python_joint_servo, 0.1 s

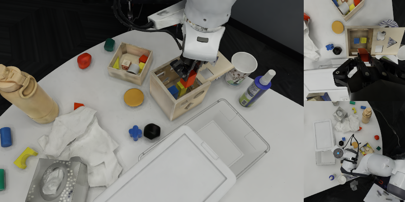R joints -3 30 12 -119 -11 147 -19, 578 90 201, -1 0 -100, -56 83 1, 29. Camera 919 -13 704, -45 0 -89, -2 100 0
arm.servo_j([-0.060, 0.517, 0.204, -2.072, -0.190, 2.573, -0.334])
arm.gripper.move(0.029)

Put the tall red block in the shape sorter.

arm.servo_j([-0.038, 0.628, 0.173, -2.036, -0.220, 2.646, -0.314])
arm.gripper.move(0.000)
